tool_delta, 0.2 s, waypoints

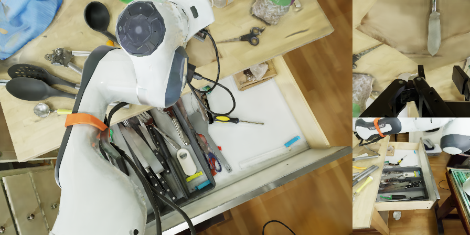R 27 536 345, 23 81 54, -92 0 39, 44. Camera 622, 0 99 16, 100 0 0

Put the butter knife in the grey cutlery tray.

R507501524499500499501
